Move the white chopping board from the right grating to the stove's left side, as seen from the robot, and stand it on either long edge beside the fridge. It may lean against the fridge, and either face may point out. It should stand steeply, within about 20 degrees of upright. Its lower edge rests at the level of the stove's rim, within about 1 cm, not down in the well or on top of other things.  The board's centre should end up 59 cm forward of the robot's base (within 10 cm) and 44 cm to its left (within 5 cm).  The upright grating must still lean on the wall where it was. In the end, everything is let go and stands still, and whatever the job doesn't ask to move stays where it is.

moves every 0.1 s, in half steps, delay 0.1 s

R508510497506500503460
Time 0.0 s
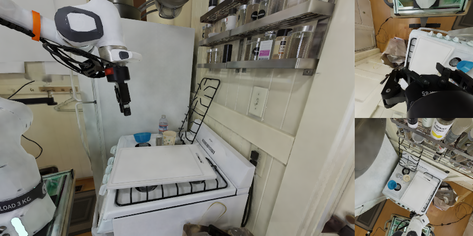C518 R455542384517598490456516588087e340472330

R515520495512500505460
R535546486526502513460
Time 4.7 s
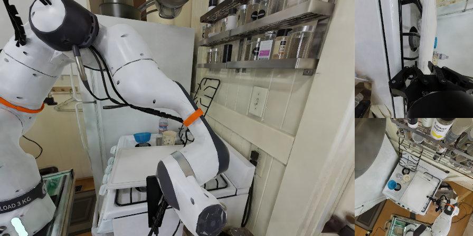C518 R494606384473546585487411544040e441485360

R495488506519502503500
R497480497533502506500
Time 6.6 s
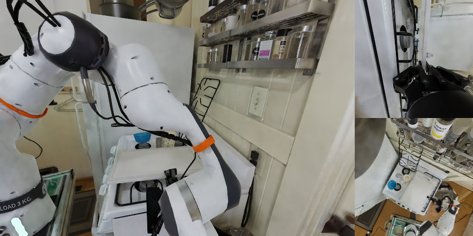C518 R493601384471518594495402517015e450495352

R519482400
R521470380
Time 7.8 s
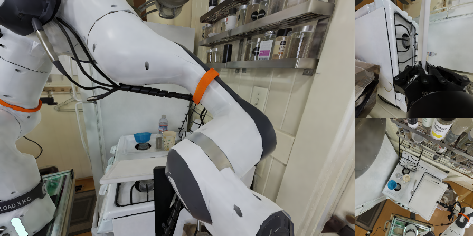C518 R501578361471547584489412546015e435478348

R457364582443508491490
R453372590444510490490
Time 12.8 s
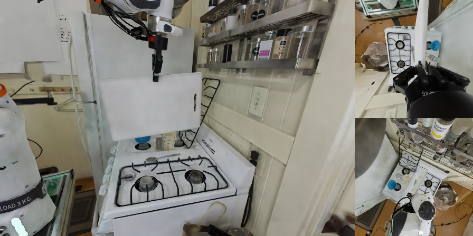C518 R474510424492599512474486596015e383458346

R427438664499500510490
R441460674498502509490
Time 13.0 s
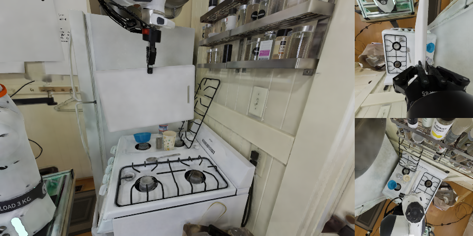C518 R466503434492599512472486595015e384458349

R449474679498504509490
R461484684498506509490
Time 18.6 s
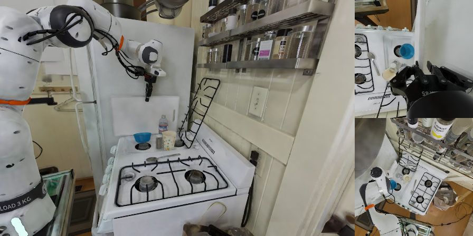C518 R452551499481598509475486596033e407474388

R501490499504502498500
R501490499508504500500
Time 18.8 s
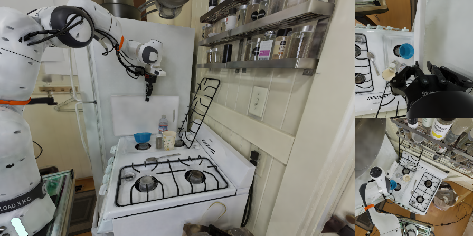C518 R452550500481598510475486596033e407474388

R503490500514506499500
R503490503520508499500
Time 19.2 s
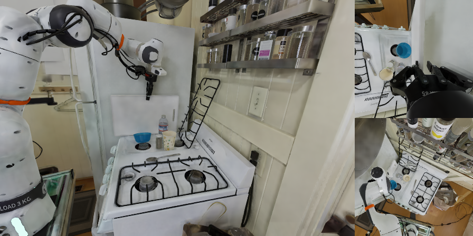C518 R453548503480597517477478595033e407473387

R493496496531506499500
R490498493531506499500
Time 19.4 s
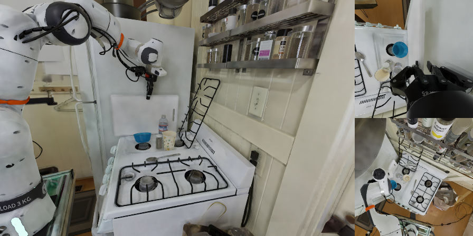C518 R453548505480595523478473594033e406472385

R488498492531506499500
R486500492531506499500
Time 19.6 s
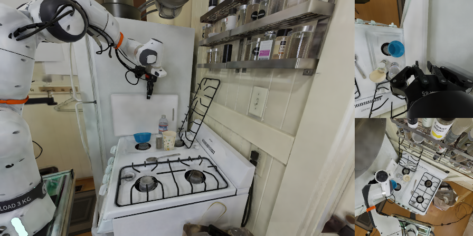C518 R453547507480593531480465591033e405470383

R486500492531506499500
R486498492532504497500
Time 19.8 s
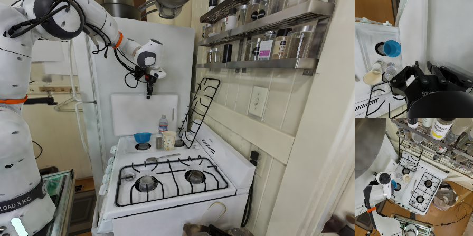C518 R452546509480590539481457588033e404469381

R486498492532504497500
R487498491531504496500
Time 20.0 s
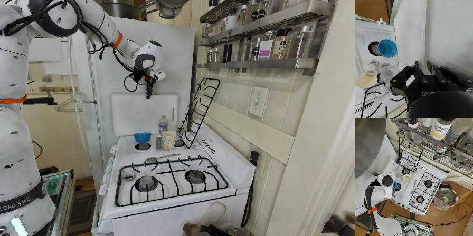C518 R452545511480585548481448583033e402468379

R491502483521504495500
R491502481521504495500
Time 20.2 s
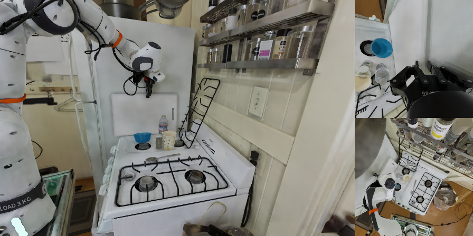C518 R451545512480581555482442579033e401467378

R491502483522504496500
R492500485522504496500
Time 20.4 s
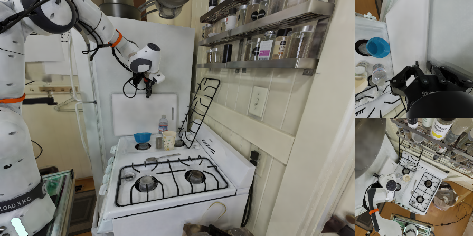C518 R451545513480579558482439577033e401466377

R491500486522504496500
R491500486518504495500
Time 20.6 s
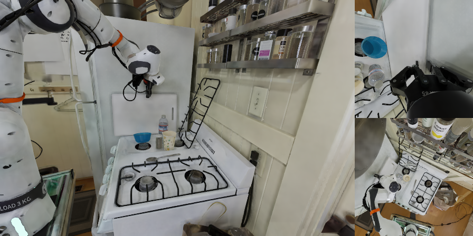C518 R451545513480575563482433572033e400466376

R491498486513504495500
R489498485507504495500
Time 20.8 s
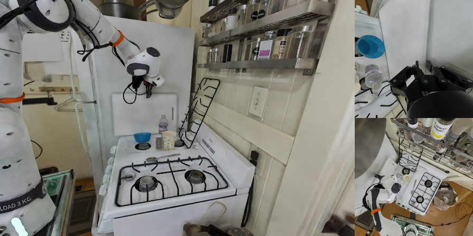C518 R451545513480572566482431570033e400466376

R489498485504504496500
R489498485503504497500
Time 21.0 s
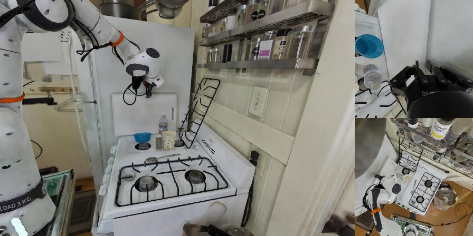C518 R451545513480571567482430569033e400465376

R489498485
R489500485
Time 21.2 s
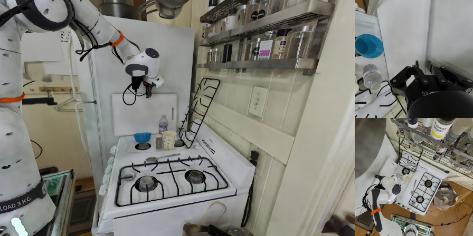C518 R451545513481571568482430569033e399465375

R494502486
R501504487
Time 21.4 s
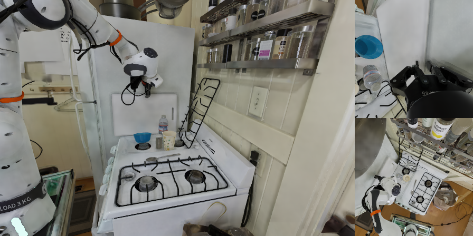C518 R449544513482571568482429568033e399465374

R507506490
R508504494
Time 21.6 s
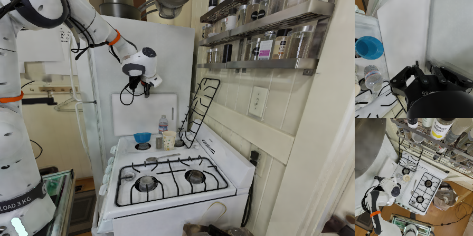C518 R449544512482571568482429568033e398464373

R507504498
R503502503
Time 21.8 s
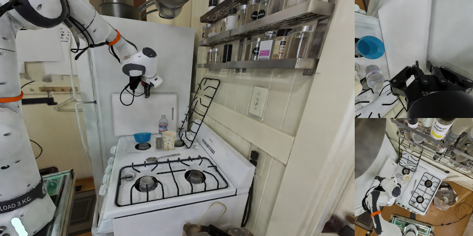C518 R449544511482571568482430569033e398464373

R500500506
R499500504
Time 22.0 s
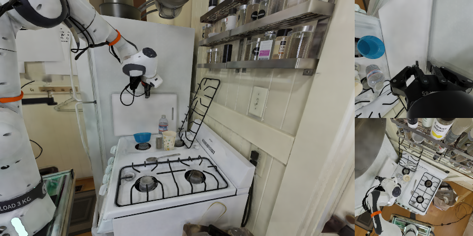C518 R450545511482571568482430569033e398464373

R499500504
R499500504
R499500504
R500500506
R500500506
R500500506
R500500506
R503490497
R505480488
R509458470500500500540
R514438450500500500540
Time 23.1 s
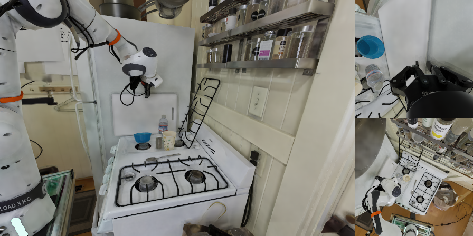C518 R450544511483571568482429569035e398464373

R517412426499500501540
R520396407497500500540
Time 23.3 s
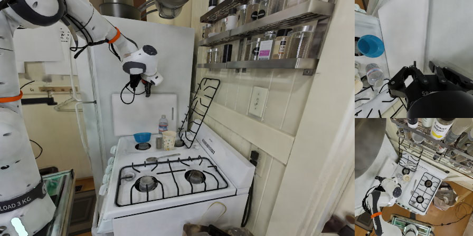C518 R451538508482570569482429567056e396463370

R516402403496500502531
R512414405494502500522
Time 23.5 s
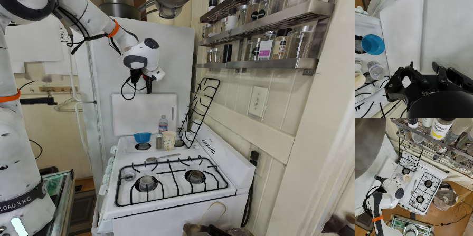C518 R453532505482569570481428567070e394462367

R504444419493502502512
R500466435492504500500
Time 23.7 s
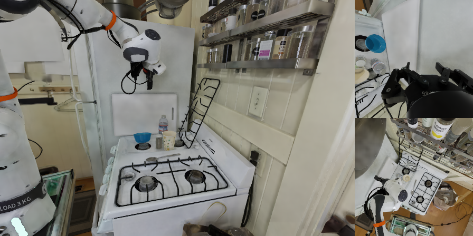C518 R455524499482569570481427566086e391460363

R497490453492504500500
R496504466490504502500
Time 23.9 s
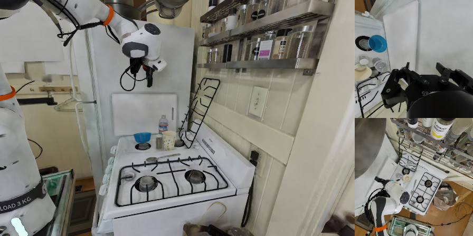C518 R455520496482569571480427566087e389460361

R496510472492502503500
R497512473492502503500
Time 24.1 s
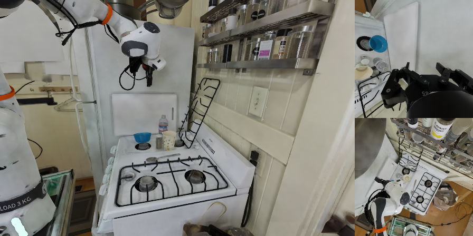C518 R455520496482569570481428566087e389460360

R499510475493502502500
R500508476493504502500
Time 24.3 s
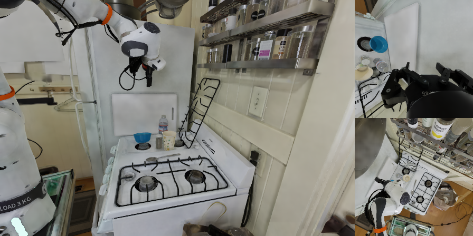C518 R454520495482569570481428566087e389460360

R501506479494504500500
R498502485
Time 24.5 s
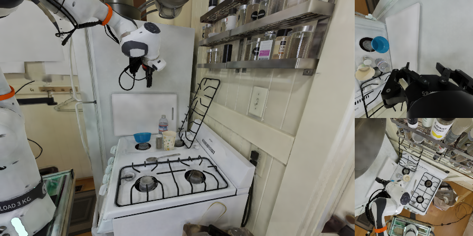C518 R455521494482570569482429568087e388460360

R495498490
R497498494
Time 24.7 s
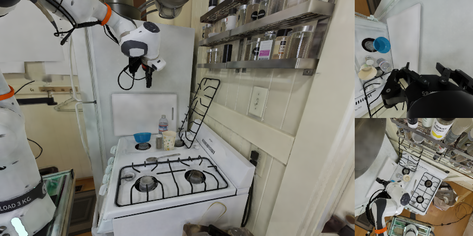C518 R455521493483571568482429569087e388459359

hold
hold
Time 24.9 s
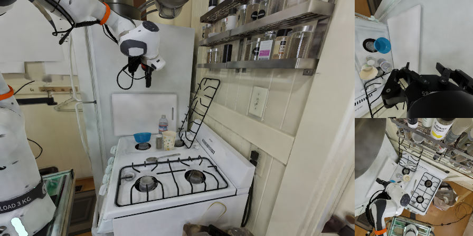C518 R454521492483571568482430569087e387459358

R502502504
R502502504
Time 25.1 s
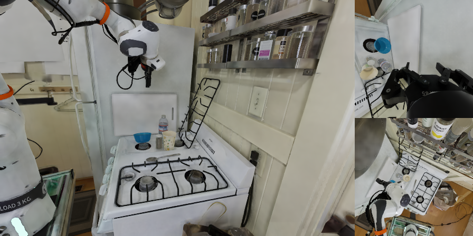C518 R454521492483571568482430569087e387459358

R502500504
R502500504
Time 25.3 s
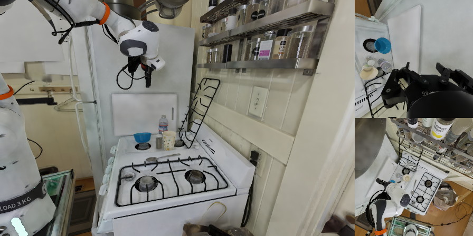C518 R454521492483571568482430569087e387459358

R502500504
R502500504
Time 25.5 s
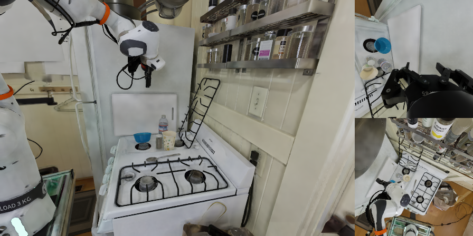C518 R454521492483571568482430569087e387459358

R502500504
R502500504
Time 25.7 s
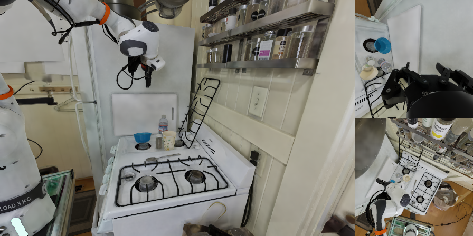C518 R454521492483571568482430569087e387459358

R502500504
R502500504
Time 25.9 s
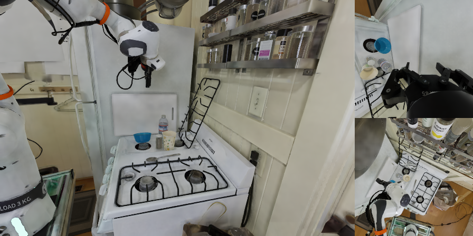C518 R454521492483571568482430569087e387459358

R502500504
R502500504
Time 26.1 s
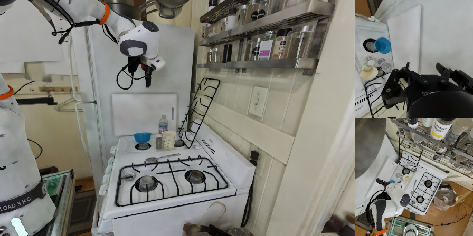C518 R454521492483571568482430569087e387459358

R502500504
R502500504
R502500504
R502500504
R502500504
done
